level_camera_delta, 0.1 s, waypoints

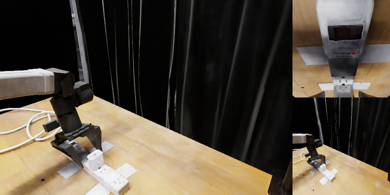R -158 403 429, 29 94 -20, 63 -3 78, 66. Camera 456, 0 43 90, 100 -1 0

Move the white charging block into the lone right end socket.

R509492498501500499500
